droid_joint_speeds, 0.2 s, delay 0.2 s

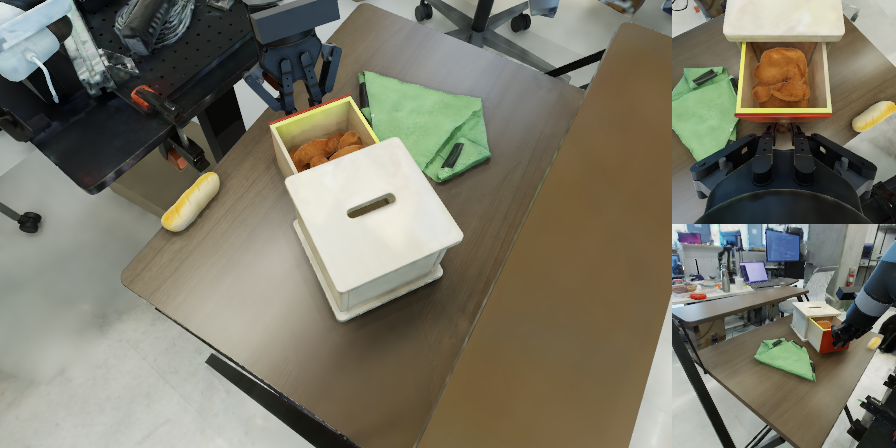R joints -194 -66 135 -184 -94 8, 520 -5 58, 38 -16 -91, -39 -92 0, 22. Camera 826 -281 537, -30 34 -89, 75 67 0

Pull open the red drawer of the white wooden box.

[0.00, 0.00, 0.00, 0.01, 0.00, 0.00, 0.39]
